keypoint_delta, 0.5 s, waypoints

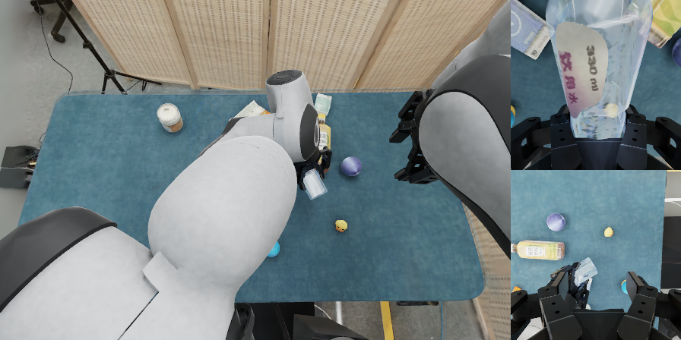R 253 429 197, -1 100 0, -5 0 -100, 61. L 157 710 251, 31 90 -32, 89 -15 43, 44. Camera 843, 1 93 37, 100 -1 0

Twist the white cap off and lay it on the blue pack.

R431531512496500504505500495 L430402482473510516541506563
